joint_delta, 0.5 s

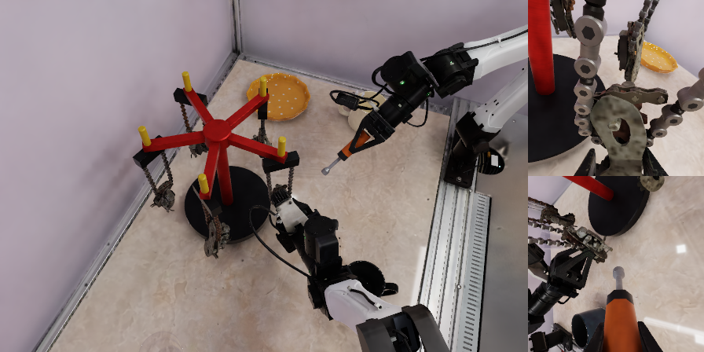R joints 34 70 52 -24 -14 52, 274 -164 189, 45 60 -66, -2 -73 -68, 24. L joints -49 114 57 39 -3 -21, 366 0 109, 66 -68 -32, -59 -73 34, 36. Camera 242 413 885, 23 -50 -83, -91 -41 0

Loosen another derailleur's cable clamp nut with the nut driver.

R526541513563519518476 L490503497535543364464
